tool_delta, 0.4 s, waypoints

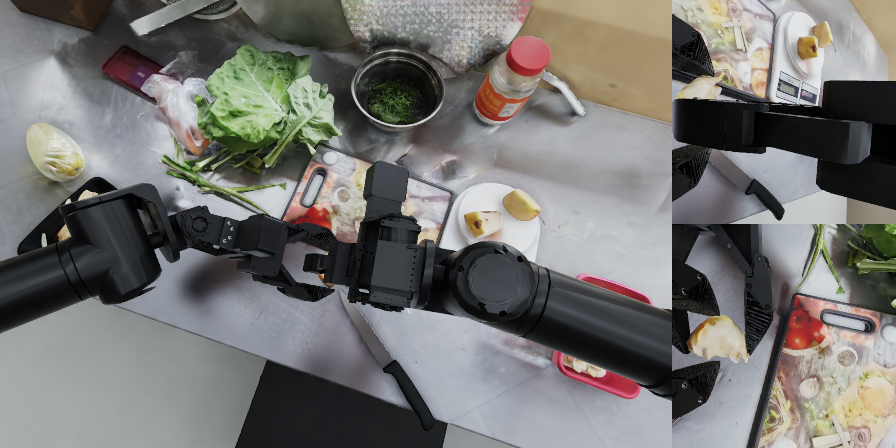R -9 654 127, -27 95 17, 95 30 -13, 46. L -1 667 128, 80 59 -12, -19 6 -98, 64. Camera 771, 0 95 30, 100 0 0

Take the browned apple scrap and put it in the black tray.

R500499500501500500513 L500500500500500500493
